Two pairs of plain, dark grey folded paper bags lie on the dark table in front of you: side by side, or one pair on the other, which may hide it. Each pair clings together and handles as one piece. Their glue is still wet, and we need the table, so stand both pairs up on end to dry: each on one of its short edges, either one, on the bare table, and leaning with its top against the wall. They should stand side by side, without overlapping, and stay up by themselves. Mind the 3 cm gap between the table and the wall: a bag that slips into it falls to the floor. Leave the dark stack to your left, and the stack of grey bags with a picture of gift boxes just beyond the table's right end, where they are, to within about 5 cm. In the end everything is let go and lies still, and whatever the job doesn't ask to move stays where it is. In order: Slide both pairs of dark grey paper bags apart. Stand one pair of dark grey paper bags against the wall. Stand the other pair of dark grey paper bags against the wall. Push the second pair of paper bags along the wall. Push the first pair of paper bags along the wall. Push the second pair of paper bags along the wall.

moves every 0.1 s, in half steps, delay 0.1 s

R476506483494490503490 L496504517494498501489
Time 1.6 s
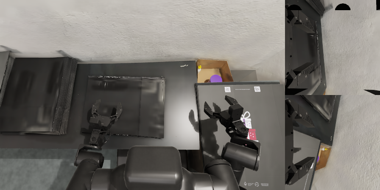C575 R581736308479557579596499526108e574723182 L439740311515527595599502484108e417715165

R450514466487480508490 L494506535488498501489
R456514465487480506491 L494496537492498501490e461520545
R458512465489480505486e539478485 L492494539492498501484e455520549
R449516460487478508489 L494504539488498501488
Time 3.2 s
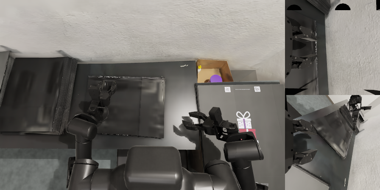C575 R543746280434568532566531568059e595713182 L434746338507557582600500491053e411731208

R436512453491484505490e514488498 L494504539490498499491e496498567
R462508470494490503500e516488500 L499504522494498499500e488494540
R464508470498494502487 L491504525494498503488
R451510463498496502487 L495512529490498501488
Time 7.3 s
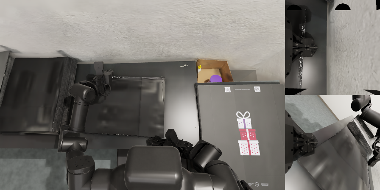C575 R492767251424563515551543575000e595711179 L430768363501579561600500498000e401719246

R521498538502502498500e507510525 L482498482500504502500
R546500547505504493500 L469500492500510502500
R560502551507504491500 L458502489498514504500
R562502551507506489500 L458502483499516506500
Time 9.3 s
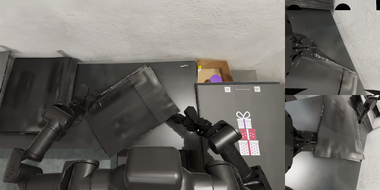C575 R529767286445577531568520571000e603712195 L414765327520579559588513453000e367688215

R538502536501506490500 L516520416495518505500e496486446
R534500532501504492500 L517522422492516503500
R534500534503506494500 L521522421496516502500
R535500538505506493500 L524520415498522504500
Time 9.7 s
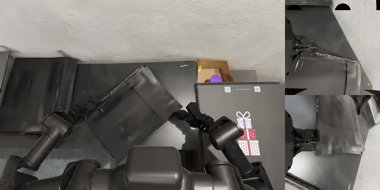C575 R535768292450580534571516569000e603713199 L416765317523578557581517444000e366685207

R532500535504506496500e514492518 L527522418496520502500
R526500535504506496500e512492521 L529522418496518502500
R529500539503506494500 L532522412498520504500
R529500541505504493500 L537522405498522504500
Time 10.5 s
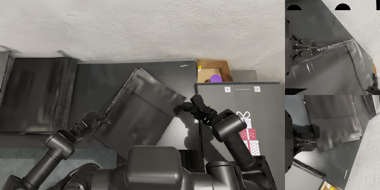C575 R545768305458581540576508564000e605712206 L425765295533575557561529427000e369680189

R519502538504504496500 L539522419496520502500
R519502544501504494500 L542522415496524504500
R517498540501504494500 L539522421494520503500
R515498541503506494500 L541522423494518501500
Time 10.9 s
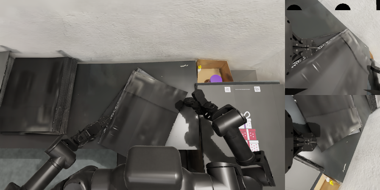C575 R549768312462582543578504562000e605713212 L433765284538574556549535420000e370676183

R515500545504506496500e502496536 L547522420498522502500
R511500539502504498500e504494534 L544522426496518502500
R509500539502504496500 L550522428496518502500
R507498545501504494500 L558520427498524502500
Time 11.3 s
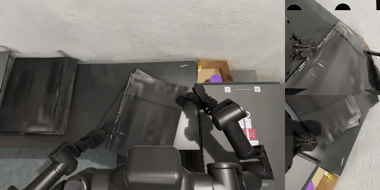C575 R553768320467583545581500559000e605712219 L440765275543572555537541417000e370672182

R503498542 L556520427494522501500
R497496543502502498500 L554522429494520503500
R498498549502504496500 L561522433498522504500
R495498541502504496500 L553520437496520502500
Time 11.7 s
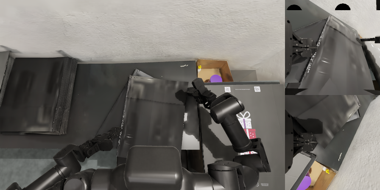C575 R556768329472584547583496556000e603713225 L451765268548570552524547415000e368671185

R500500500500500500500 L500500500500500500500
R500500500500500500500 L500500500500500500500
L501510494
R499498506 L496502500
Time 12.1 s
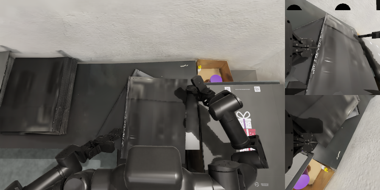C575 R555768332473584548583495555000e602713228 L452765267549570552521549415000e367671186

L496502498
L496502498
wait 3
R498480504 L493482491504504500514
R499456510 L488460481508508501507
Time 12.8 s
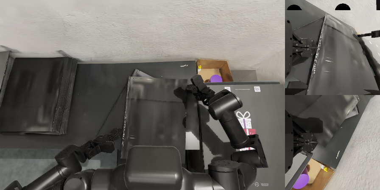C575 R556768332473584548583495555000e602713229 L451765267550570552520549415001e368670185

R498434498510496501514 L490458479508508501507
R495430476518494500507 L496462482510510499500
R500454468514494498505 L496474486508508499500
R499470454518494498500e538478429 L496486484508508501506
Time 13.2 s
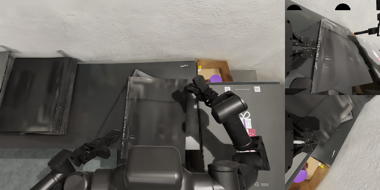C575 R555756330472580553582491557006e604712226 L450757263553566553515554417006e371664177

R499474440524492497500e548466394 L502488482510512501506
R500488434518490496505 L502492484510510499505
R500492434520490496510 L500492484510510499507
R500488428524490497509 L502490480512512501506
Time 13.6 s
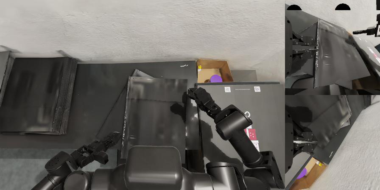C575 R554750321470571564579480559006e611706208 L450755259557563553509560420012e373661174

R498498428518490498506 L500492484510510501505
R498500428518490496508 L502492484510508499508
R497492426522490497507 L502490484512510499507
R496500428516492498505 L502492484508510501505
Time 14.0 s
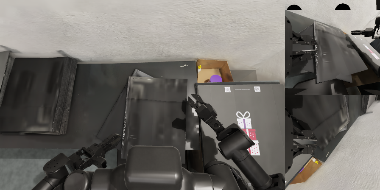C575 R554746310467559574574468559016e613696187 L451753255561558554503566425019e373659173

R498502428516492498508 L500494484510510501507
R496490428522490497507 L504490481512512499506
R500500432516492498505 L502494484510510499505
R500502432516492498508 L502494486510510501507
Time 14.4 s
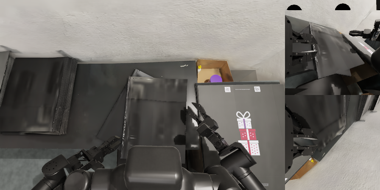C575 R552743297462547579569457558024e610684169 L451752252565554553497571430026e374657172

R498494430522490497507 L502494484512512501506
R499500436518492496505 L502494486510510499505
R492504434513490492508e478470466 L502496486510510499507
R484500429517486490506e478470470 L504494483512512499506
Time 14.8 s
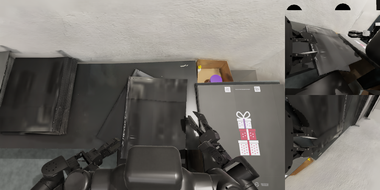C575 R551741285458536583564447556031e606675161 L452751248569551552492576436033e374657172

R487504439513488490505 L503496488510510499500
R481512440508484485506 L503498488510510501506
R473510437510480481505 L506498485512514501505
R480510452506486485500 L505498489510510499500
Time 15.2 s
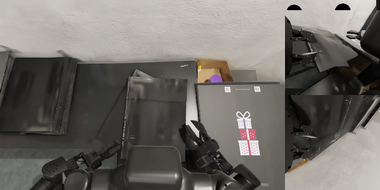C575 R547741272452532581551435556038e603670156 L452751245573547550487581443039e374657172

R478512452504486485506 L505498491510510499505
R469510443508482479505 L506498485512514499505
R477508456504486485500 L507498489510510499500
R475506457504486485506 L505500489510510499506e502512496
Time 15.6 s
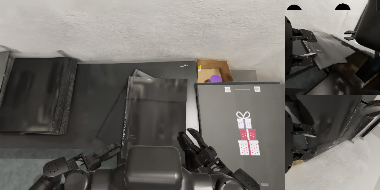C575 R542744262447535577536427558043e601666154 L453751242577543547483585450044e374658173

R467508445510480479505 L506498485514514498505
R475506457506486485500 L503500492510510499500
R475508457504486485506 L505500491510510499505
R465508446508482479505 L508498485512514501505
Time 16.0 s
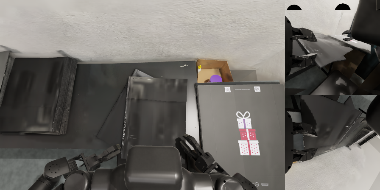C575 R537745253443538573519420557048e599662152 L453751240581540544479589458049e374660172

R475506457504488485500 L507498489508510499500
R475506457504488485506 L507496489510510499506
R469510445508480479505 L506500485514514498505
R475506457504486485500 L507498489510510499500
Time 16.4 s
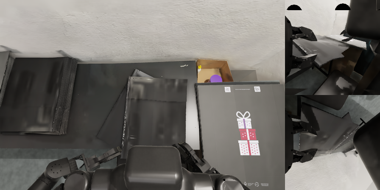C575 R531747244440543568501416554054e596657149 L454751237584537540476591467055e373660173

R477506458504488485506 L507500489510510499505
R467510445508482479505 L508498485512514499505
R475506459504488485500 L507498489508510499500
R478504462505488487506 L505498489508508499506
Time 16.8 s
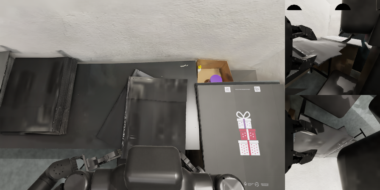C575 R526749234439547563484414549060e591653147 L455751234587534536474593476060e373662173

R475506459506486483505 L507498487512510499505
R475506457504488485500 L507498491510510499500
R485502476503494492500 L504496498506506499500
R488502479501494494505 L504496496506506497505
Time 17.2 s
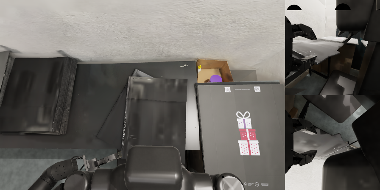C575 R522751226439551560471415544064e587648145 L455752232589532533472595483065e373662174

R486502480503492492505 L505498493506506497500
R486502480503494494500 L504500496504506500500
R490502483502496496500 L504498498
R492502485502496496500 L504498498504504500500
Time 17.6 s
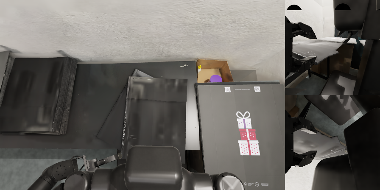C575 R519751222438553558465416540069e585646144 L456752231590531530472595487069e373662174

R492502487501496494500 L504498496504504500500
R493502489500496496500e509492505 L506496497504504500500
R493500489500496496500e513494507 L506496497
R490500487502496496500 L506496497504502498500
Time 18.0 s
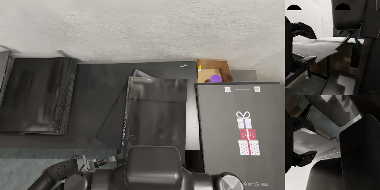C575 R518752220439555557461417539069e585645144 L456752230591530529471595489069e373662174

R493500491 L504496500
R498500496 L502496502
hold
hold
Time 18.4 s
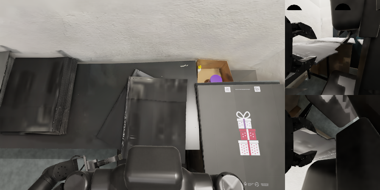C575 R517752219439556556459417538069e585646144 L456752230591529529472596491069e373663174

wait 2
R501528506502500504500 L487502495502502496500
R502558514505500505500 L471506493503502494500
R500554516504498504500 L471512493
R499542510507498505500 L472518485500500496500
R498540502507498507500 L469524477501500492500
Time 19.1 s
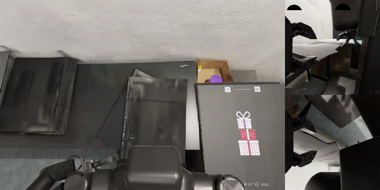C575 R518761221438553558461415536069e585656143 L452752229593525528476597493069e372664175

R491546523 L476538481503498490500
R479542549 L489542489503498490500
R481524548 L495532493501500494500
R481526546 L500526496
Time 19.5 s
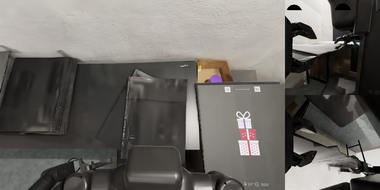C575 R516769226436550558463414534069e585668144 L448758226594518530483598495069e371668178

R480536551 L504522498
R483526546e504558518 L504518498
R491508529505500505479e510534515 L500510498
R497500512509500509479 L500504498
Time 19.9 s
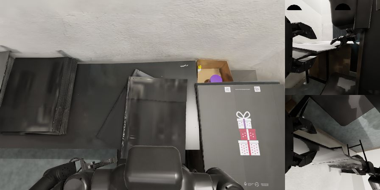C575 R513774234436549559464413533067e585679147 L448762226594517530484598495069e371671179

R508480501514500516460
R517464490514500520466
R520458486515500522460
R518458486517500524467
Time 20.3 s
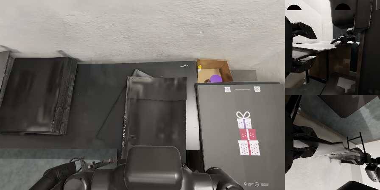C575 R514768234430533564477406524027e587680148 L448762226594517530483598495069e371672179

R513460492515500524478
R511470495511500523488
R506466499508500521490
R502466500506502517491
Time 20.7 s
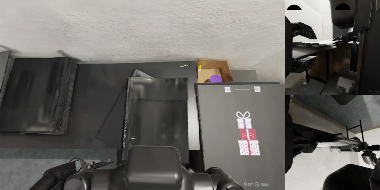C575 R516758233427513567494401513008e590680150 L448762226594518529483598495069e371672179

R523466505499498510492
R543470509493494505494e557468526
R552474512492492499494e562462531
R541478507494492499494
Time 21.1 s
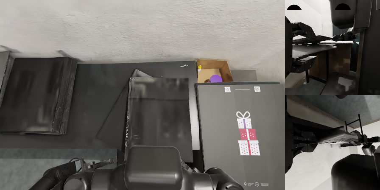C575 R521752235425509566501401514006e596677153 L448762225594518529483598495069e371672179

R535482506494494501494
R521490504
R517492504
R517490504496498500494
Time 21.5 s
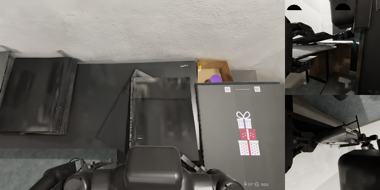C575 R527748236423510563501401517006e602672156 L448762225594518529483598495069e371672179

R517490504
R514492502
R512494503498498500494
R510494503
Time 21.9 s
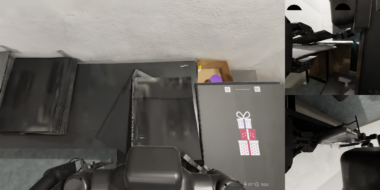C575 R530747237423511562501402519006e604670157 L448762225594518529483598495069e371672179

R510494503498498500494
R510492503
R508494503
R502496502
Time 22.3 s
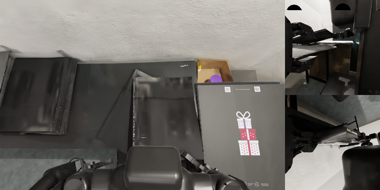C575 R532746237422512562501402520006e606669158 L448762225594518529483598495069e371672179

hold
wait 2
L527510503500500498492
L555520504502500496492
L571522506502500496494
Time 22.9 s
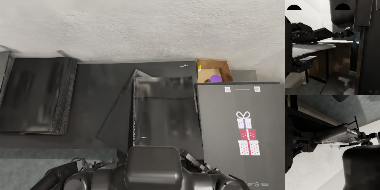C575 R533745237422512562501402520006e606668158 L452764225594517529483598495066e371673180

L549514504
L546504517
L551504526
L562500531
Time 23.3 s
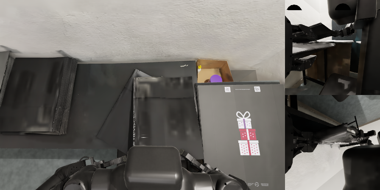C575 R533745237422512562501402520006e606668158 L462767227594517529484599495063e373681180

L562502531
L547498527501500494480
L533492520503500490480
L509496511503498490460
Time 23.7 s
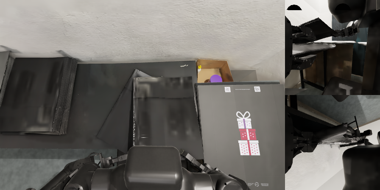C575 R533745237422512562501402520006e606668158 L473767232595514529486599496054e375688181

L496502502501498492467
L492500501499500492461
L492492501501500492474
L494488503501500492486
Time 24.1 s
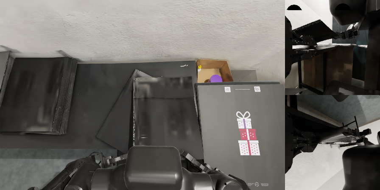C575 R532745237422512562501402520006e606668158 L473766233595508529493600497011e376691181

L494492501499498494491
L496488500497498494492
L498482502496500496492
L490482503498496498492
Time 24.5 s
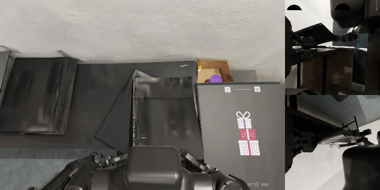C575 R532745237422512561501402520006e606668158 L472764232595504530497600496008e376690181

L484482504498494500492
L474484503498488500492e491468491
L466488504498486500492
L462488500498484500492
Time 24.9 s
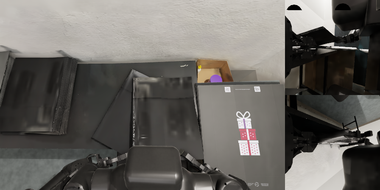C575 R532745237422512561501402520006e606668158 L469761233594505534497600494008e374685180

L462486502498484502492
L460482505496484502492
L460480505496484500492
L460480503496482500492
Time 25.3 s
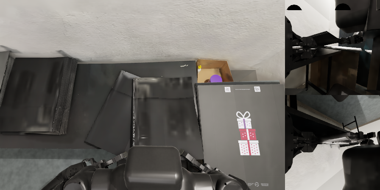C575 R532745237422512561501402520006e606668158 L461758232590507543497600491008e374678176

L460478503496482500492
L460476505496484500492
L458476505496484502492
L458474505496484502492
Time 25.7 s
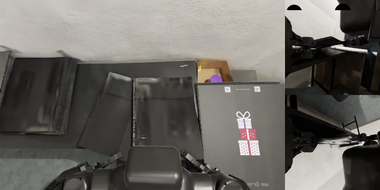C575 R532745237422512562501402520006e606668158 L454754233584509553497599487008e375670171

L458474505496482500492
L460472505494482501492
L460472505494484501492
L462474506494486501492
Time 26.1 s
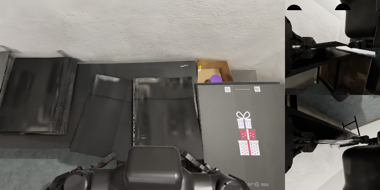C575 R532745237422512562501402520006e606668158 L446749233578512562498599483008e378662167

L464474506496486500492
L472482505496488500492
L481490506498492500492
L485496506498494500492
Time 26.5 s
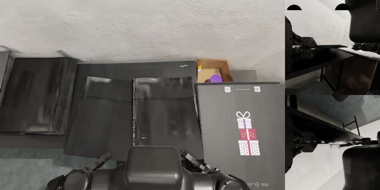C575 R532745237422512562501402520006e606668158 L441745234573515567499598480008e380655165

L491498505
L494498503
L496498502
L496498502
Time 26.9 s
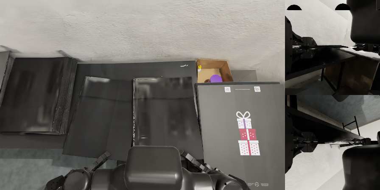C575 R532745237422512562501402520006e606668158 L440745234572515568499598479008e380655164

L496500502
L496500504
L496500502
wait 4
R500488502496498500504 L499488510500500498504
R501478506 L500478520498500498500
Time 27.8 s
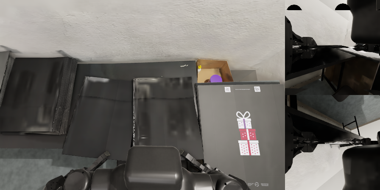C575 R533745237422512562501402520006e606668158 L439745235571515569500598479008e380654164

R499468506502500502514 L503454522504498498524
R497462506506504503511 L504432520509494493524
R499462508508506503509 L506424517513492490519
R500474504508504503500 L505448511509496493508
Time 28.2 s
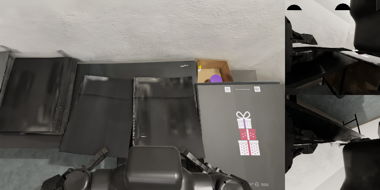C575 R532739239423510563503402518015e606665158 L438735239569510572503598482026e382650163

R500476504508504503518 L506450513507496495514
R499470508508506503518 L504438520509496493513
R499462510510506503514 L507426523513496492509
R501474506508504501505 L506452515507498495500
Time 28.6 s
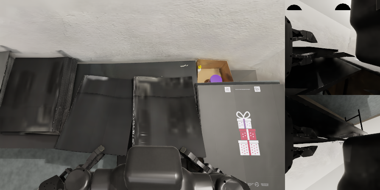C575 R533733240425504566506401512031e604663156 L438723243566502575508599490041e386645160

R500448516513504505514 L505438524513496492512
R499410528519508510513 L504410536521496490512
R500392538523504509521 L505392546531498488516
R501394540523498507515 L506394548535500490511
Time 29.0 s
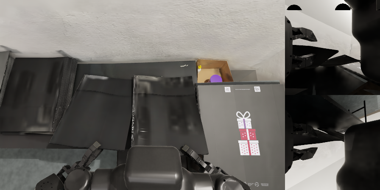C575 R533719245428493569511401501045e602660154 L438708249563489577515599502052e388643159

R499396546523486503515 L506400552537504490511
R496398549520478502509 L506404556539506491507
R492402553517470494508 L505408564536510494505
R493408557515464490505 L506408570530514497500
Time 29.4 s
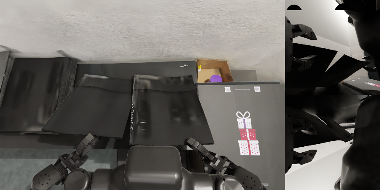C575 R533698255422481560515402488062e608657160 L438688261562466571522594526064e386647160

R493412563510462485500e574488598 L507416576516516502500
R494418569508464481500 L507424582505516505500
R495422575500472482500 L508432586491518509500
R495426581492478483500 L510436587481518512500
